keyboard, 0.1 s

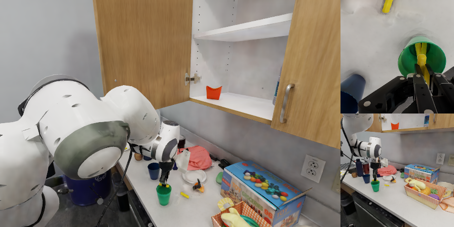R -29 585 689, -9 99 11, -23 9 -97, 10. Camera 700, 0 30 95, 100 0 0

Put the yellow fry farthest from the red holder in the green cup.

> f2 x10
